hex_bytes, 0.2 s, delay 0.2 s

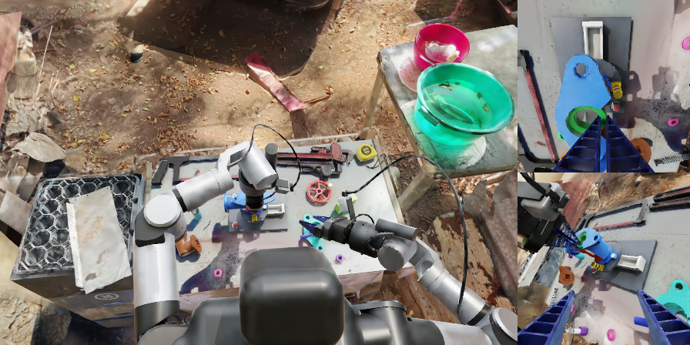R 142 1013 333, -74 45 51, 66 63 41, 76. L -35 1047 402, 1 100 0, 6 -1 -100, 8. Camera 1204, -1 90 44, 100 2 0

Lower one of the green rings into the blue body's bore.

80080080080080080044280080983A800800800FFF
